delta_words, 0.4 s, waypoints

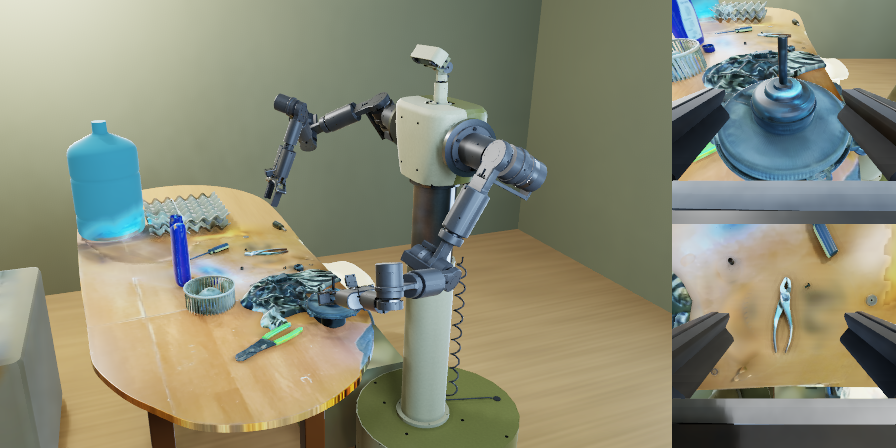R -231 681 2085, -33 94 -12, -35 -1 94, 78. L 7 751 1516, -33 35 88, 94 0 35, 78. Camera 871, 0 34 94, 100 0 0

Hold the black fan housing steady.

R right 1 down 2 tipaway 0 L left 17 down 28 away 41 tipright 1
